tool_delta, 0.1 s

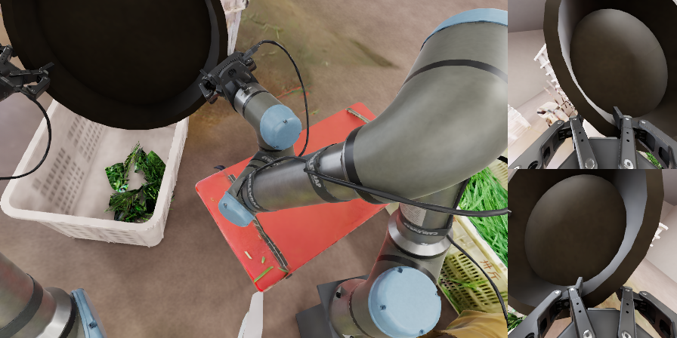R -30 568 619, -47 27 84, 73 -41 54, 63. L -428 558 577, 30 26 92, 82 41 -39, 60. Camera 857, 10 86 50, 99 -12 0

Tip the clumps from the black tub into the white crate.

R495502488504495504458 L501513495497493496461
